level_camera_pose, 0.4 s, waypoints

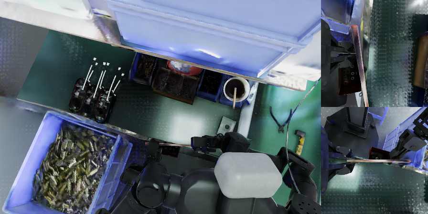R 185 1354 82, -41 91 1, 3 1 100, 7. L -9 1425 86, 19 82 53, 97 -7 -23, 3. Camera 1367, 0 98 21, 100 0 0
R546839271459591501503501600007 L498856272519582553597493477003

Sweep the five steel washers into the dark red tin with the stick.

R546839268460592501503500600000 L498856272519582553597493477000
